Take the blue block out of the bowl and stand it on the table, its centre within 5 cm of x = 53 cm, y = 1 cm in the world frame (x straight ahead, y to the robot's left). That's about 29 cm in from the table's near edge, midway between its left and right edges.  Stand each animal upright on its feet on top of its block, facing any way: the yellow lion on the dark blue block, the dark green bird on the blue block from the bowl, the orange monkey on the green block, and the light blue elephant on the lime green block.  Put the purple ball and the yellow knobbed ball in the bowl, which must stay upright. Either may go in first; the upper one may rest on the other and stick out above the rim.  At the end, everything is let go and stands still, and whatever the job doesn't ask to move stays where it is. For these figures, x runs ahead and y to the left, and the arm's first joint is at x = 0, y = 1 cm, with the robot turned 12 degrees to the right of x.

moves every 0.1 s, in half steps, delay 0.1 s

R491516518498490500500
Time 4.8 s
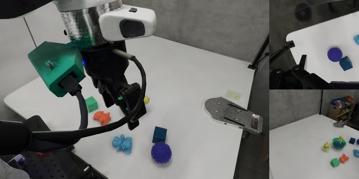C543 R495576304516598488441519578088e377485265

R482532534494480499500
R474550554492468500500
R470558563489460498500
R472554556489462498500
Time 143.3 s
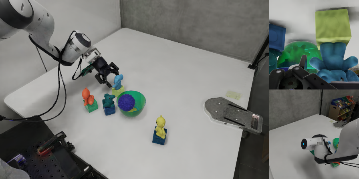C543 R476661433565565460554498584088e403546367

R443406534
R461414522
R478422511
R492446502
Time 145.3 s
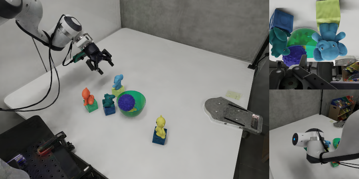C543 R467644438564565459555499584088e400539365

hold
hold
hold
hold
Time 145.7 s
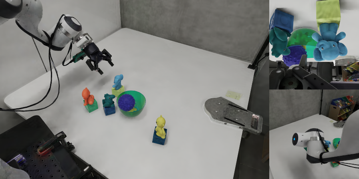C543 R466644438564565459555499584088e400538365

hold
hold
hold
hold
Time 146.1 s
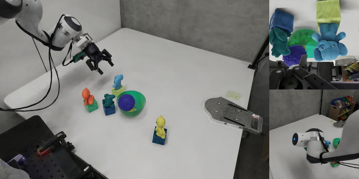C543 R466644438564565459555499584088e400538365

hold
hold
hold
hold
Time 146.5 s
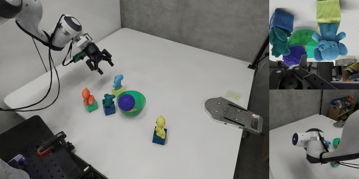C543 R466644438564565459555499584088e400538365

done
